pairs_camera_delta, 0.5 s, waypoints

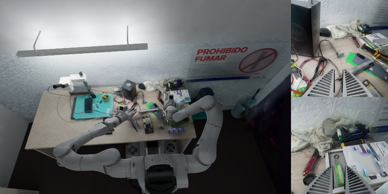R 216 16 1531, 8 -30 95, 100 6 -6, 26. L -94 109 1438, 46 -26 85, 88 23 -41, 18. Camera 1367, -2 -53 -85

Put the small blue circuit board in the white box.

R: position x=+2 y=+2 z=-1 rotation rx=-0.4 ry=+0.3 rz=+0.0 grip=-1 | L: position x=+0 y=+0 z=+0 rotation rx=+0.0 ry=+0.0 rz=+0.0 grip=+1
